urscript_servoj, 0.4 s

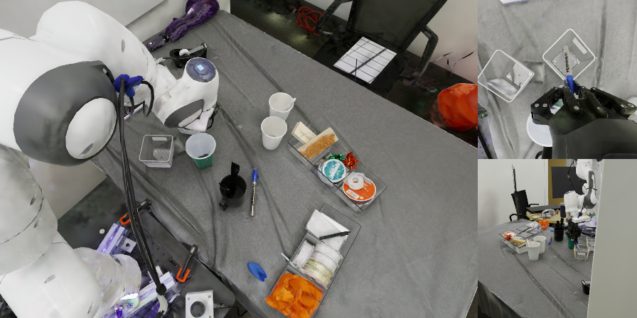R joints 0 20 15 -136 24 161 96, 512 158 93, 7 25 -97, 96 -26 0, 18. Camera 182 -291 894, 35 29 -89, 64 -77 0
servoj([0.0024, 0.3439, 0.2589, -2.3752, 0.4180, 2.8112, 1.6679])
rq_move(202)

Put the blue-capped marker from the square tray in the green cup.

servoj([0.1138, 0.2234, 0.1615, -2.3867, 0.1464, 2.7132, 1.6955])
rq_move(255)
